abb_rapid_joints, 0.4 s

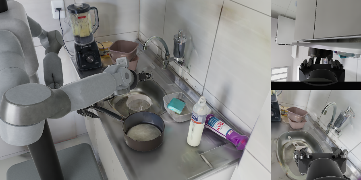R joints 29 4 -78 117 52 -11 -17, 508 -181 221, 60 60 -53, 80 -49 34, 89. L joints 24 -58 84 -100 148 27 43, 301 -147 46, 60 -79 -10, 79 61 -9, 47. Camera 112 -1018 838, 32 74 -59, 92 -40 0
T_ROB_R: MoveAbsJ [29.5,4.1,-78.1,117.3,52.1,-10.5,-16.8], vmax, fine, tool0;
T_ROB_R: g_MoveTo 89.4;
T_ROB_L: MoveAbsJ [23.6,-58.5,84.2,-100.5,148.5,27.0,43.1], vmax, fine, tool0;
T_ROB_L: g_MoveTo 46.7;

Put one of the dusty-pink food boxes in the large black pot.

T_ROB_R: MoveAbsJ [22.7,16.0,-78.5,117.6,58.5,-7.9,-8.6], vmax, fine, tool0;
T_ROB_L: g_MoveTo 47.6;
